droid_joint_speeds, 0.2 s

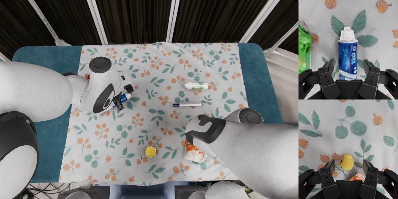R joints -76 -9 74 -173 36 168 -17, 282 -324 37, -1 -2 -100, -91 -42 1, 56. L joints -5 19 -10 -140 9 159 -6, 461 114 26, 0 0 -100, -89 -46 0, 60. Camera 157 -37 853, 35 0 -94, 0 -100 0

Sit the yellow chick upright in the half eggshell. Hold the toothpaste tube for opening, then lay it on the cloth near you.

[0.04, -0.01, -0.03, 0.00, 0.05, -0.01, -0.03, 0.34, 0.00, 0.01, 0.00, 0.01, 0.01, 0.00, -0.01, 0.29]
